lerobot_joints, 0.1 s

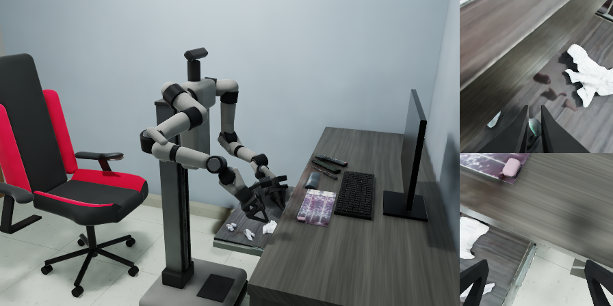R joints 28 79 33 -114 56 35 -29, 492 -428 167, 63 26 -73, 39 -92 1, 89. L joints 7 3 -39 -97 -13 34 -15, 501 -149 59, 54 -63 -56, -76 -64 -1, 11. Torso joints 700. Base. Camera 824 -1692 877, -32 88 -34, 94 34 0
{"right_j1.pos": 28.4, "right_j2.pos": 78.9, "right_j3.pos": 33.1, "right_j4.pos": -113.9, "right_j5.pos": 55.7, "right_j6.pos": 35.4, "right_j7.pos": -28.5, "right_grip.pos": 99, "left_j1.pos": 6.9, "left_j2.pos": 3.1, "left_j3.pos": -38.9, "left_j4.pos": -97.0, "left_j5.pos": -12.8, "left_j6.pos": 33.7, "left_j7.pos": -14.5, "left_grip.pos": 13, "t1.pos": 700.4, "forward.pos": 0.0, "left.pos": 0.0, "turn_left.pos": 0.0}

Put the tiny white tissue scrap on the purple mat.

{"right_j1.pos": 28.4, "right_j2.pos": 78.9, "right_j3.pos": 33.1, "right_j4.pos": -113.9, "right_j5.pos": 55.7, "right_j6.pos": 35.4, "right_j7.pos": -28.5, "right_grip.pos": 99, "left_j1.pos": 2.7, "left_j2.pos": 5.2, "left_j3.pos": -40.6, "left_j4.pos": -106.0, "left_j5.pos": -10.5, "left_j6.pos": 44.8, "left_j7.pos": -17.6, "left_grip.pos": 0, "t1.pos": 700.4, "forward.pos": 0.0, "left.pos": -0.2, "turn_left.pos": 0.0}
